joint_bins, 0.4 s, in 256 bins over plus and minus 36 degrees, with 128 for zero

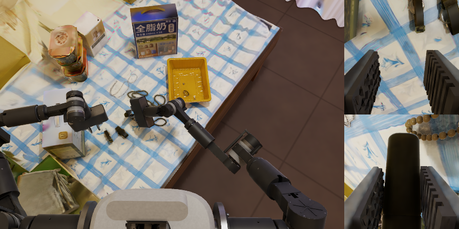R joints -48 101 45 -52 45 49 91, 577 169 72, 29 67 -69, -73 -31 -61, 22. L joints 3 57 -1 -111 -88 90 -102, 438 295 202, -1 0 -100, 41 -91 0, 29. Camera -31 -48 1345, 43 1 -90, 1 -100 0

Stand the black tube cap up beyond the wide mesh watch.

128 141 131 146 121 113 209 54 128 128 128 128 128 128 128 95
